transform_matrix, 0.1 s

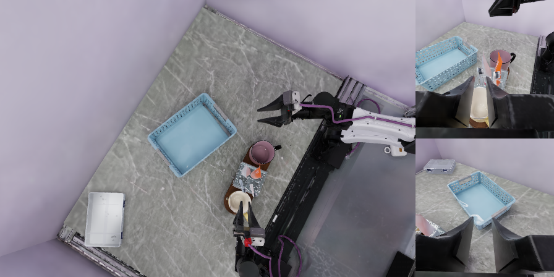R 299 -179 249, 85 52 -9, 52 -85 -1, 33. L 198 108 235, 44 -90 1, -90 -44 -2, 22. Camera 337 130 1233, 8 -15 -99, -86 -50 1
right matrix: 0.077 0.524 0.848 0.299 0.039 -0.851 0.523 -0.179 0.996 -0.007 -0.085 0.249; gripper: 0.033
left matrix: -0.025 -0.897 0.442 0.198 -0.005 -0.442 -0.897 0.108 1.000 -0.025 0.007 0.235; gripper: 0.022

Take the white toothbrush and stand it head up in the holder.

right matrix: 0.076 0.525 0.848 0.299 0.038 -0.851 0.524 -0.179 0.996 -0.007 -0.085 0.248; gripper: 0.034
left matrix: 0.153 -0.881 0.447 0.225 -0.241 -0.472 -0.848 0.135 0.958 0.022 -0.284 0.252
